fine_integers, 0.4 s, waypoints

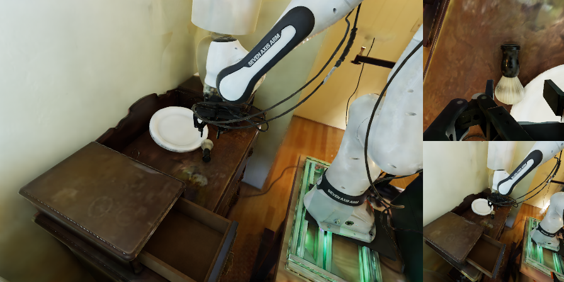R 461 -18 114, 3 1 -100, 90 43 3, 60. Camera 225 557 604, 28 -71 -64, -89 -44 9
46133,-1802,11417,16620,26382,343,5968

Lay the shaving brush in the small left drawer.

46685,-2137,6407,16758,26552,-77,5949
